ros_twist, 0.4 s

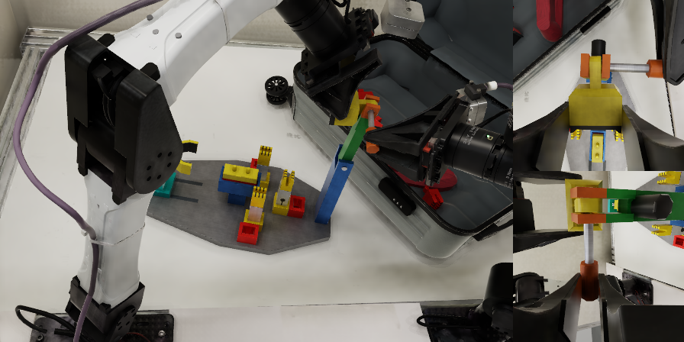R 157 -59 290, 67 68 -28, -6 -33 -94, 15. L 229 -26 299, -12 -72 -68, -99 16 0, 46. Camera -252 190 710, 63 -15 -76, -8 -99 13

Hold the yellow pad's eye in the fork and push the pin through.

right_twist: {linear: {x: 0.021, y: 0.007, z: 0.007}, angular: {x: 0.02, y: -0.02, z: 0.11}}
right_gripper: {position: 0.000}
left_twist: {linear: {x: 0.000, y: 0.002, z: -0.005}, angular: {x: 0.03, y: 0.01, z: 0.00}}
left_gripper: {position: 0.001}
